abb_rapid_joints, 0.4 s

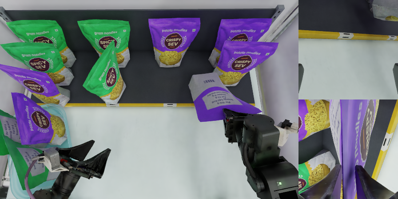R joints 12 71 79 -51 19 90, 343 -253 298, 74 -17 -65, -67 -15 -73, 13. L joints -33 28 21 6 -8 -35, 237 156 247, 90 -43 -2, -34 -75 57, 86. Camera 181 -22 902, 32 2 -95, 2 -100 -1
T_ROB_R: MoveAbsJ [11.8,71.0,78.5,-51.3,18.8,89.9], vmax, fine, tool0;
T_ROB_R: g_MoveTo 12.9;
T_ROB_L: MoveAbsJ [-33.2,28.3,21.0,6.1,-7.5,-34.6], vmax, fine, tool0;
T_ROB_L: g_MoveTo 85.8;

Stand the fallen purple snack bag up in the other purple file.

T_ROB_R: MoveAbsJ [-5.5,93.8,112.5,-84.0,10.8,81.2], vmax, fine, tool0;
T_ROB_R: g_MoveTo 0.0;
